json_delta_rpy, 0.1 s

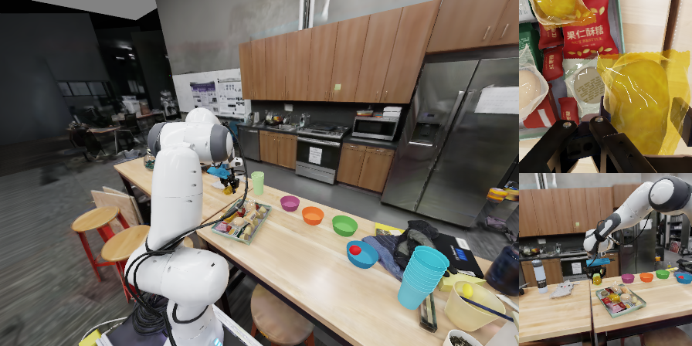R 549 319 137, -1 1 -100, 6 100 0, 55. Camera -127 -335 701, 75 49 -44, 52 -85 -5

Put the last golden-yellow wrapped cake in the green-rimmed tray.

{"arm": {"position": {"x": -1.0, "y": -13.7, "z": -4.5}, "rotation": {"roll": -0.2, "pitch": 0.1, "yaw": 1.8}, "grip": 0.17}}
